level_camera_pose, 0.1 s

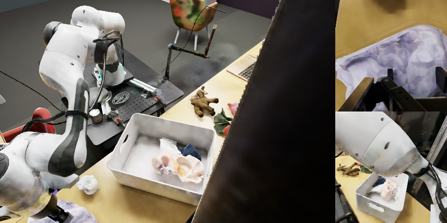R -355 701 166, 0 100 -1, 90 0 -43, 60. Camera 827, 0 74 67, 100 0 0
R411675291500600499590500457060

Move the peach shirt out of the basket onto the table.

R413665292500600498591499459086
